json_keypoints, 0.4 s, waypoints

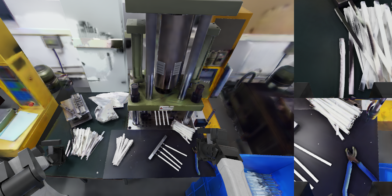R 222 -315 187, 49 0 -87, 0 -100 -1, 27. L 284 476 15, 68 3 -73, 6 -100 1, 28. Camera -47 -7 909, 69 -4 -72, -2 -100 3
{"right": {"points": [163.2, -316.0, 291.9, 222.4, -291.8, 187.6, 222.2, -339.1, 187.2]}, "left": {"points": [201.8, 472.2, 102.4, 285.0, 452.1, 15.0, 282.2, 499.9, 14.5]}}

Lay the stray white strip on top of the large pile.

{"right": {"points": [163.3, -316.0, 291.8, 222.4, -291.8, 187.5, 222.3, -338.9, 187.1]}, "left": {"points": [198.8, 472.8, 95.1, 282.0, 451.1, 8.0, 280.1, 498.8, 7.4]}}
